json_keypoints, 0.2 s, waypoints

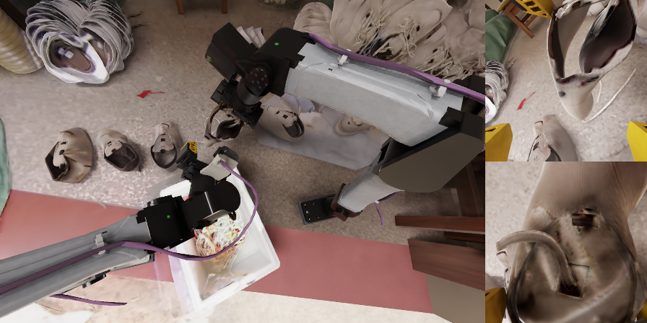R 335 -60 270, 36 13 -93, -58 -75 -33, 83. L 218 35 258, 92 -19 -34, -36 -73 -58, 78. Camera 52 11 669, 29 -15 -95, -20 -98 10
{"right": {"points": [292.1, -75.0, 381.2, 364.8, -21.3, 287.0, 305.2, -98.1, 253.4]}, "left": {"points": [107.2, 57.8, 298.6, 200.0, -0.6, 229.4, 235.5, 71.2, 285.8]}}

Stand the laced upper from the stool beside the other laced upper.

{"right": {"points": [293.1, -75.0, 379.4, 364.4, -23.5, 284.2, 307.8, -96.7, 252.6]}, "left": {"points": [121.7, 49.6, 298.4, 209.0, -7.2, 221.4, 247.8, 65.5, 273.5]}}
